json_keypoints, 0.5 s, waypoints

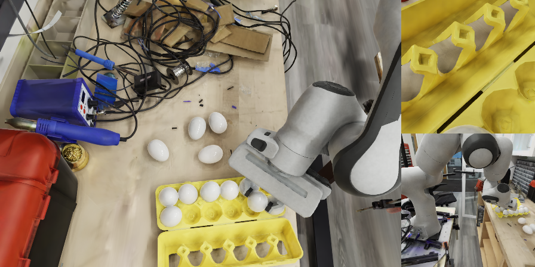R 543 195 66, 34 53 -78, 83 -56 -2, 44. Camera 666 364 711, 2 -45 -89, -100 -6 1
{"arm": {"points": [502.5, 131.9, 159.8, 516.8, 213.2, 66.9, 569.8, 177.2, 65.8]}}

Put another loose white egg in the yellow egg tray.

{"arm": {"points": [512.5, 137.4, 149.0, 529.5, 218.5, 57.1, 579.5, 185.4, 56.7]}}
